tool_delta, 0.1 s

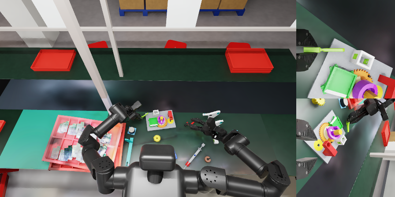R 294 1136 503, -64 53 56, 66 0 75, 38. L -92 1267 606, 36 90 23, 53 1 -85, 12. Camera 1319, -2 85 53, 100 2 0

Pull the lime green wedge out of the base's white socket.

R500500500500500500501 L492507493505502483488
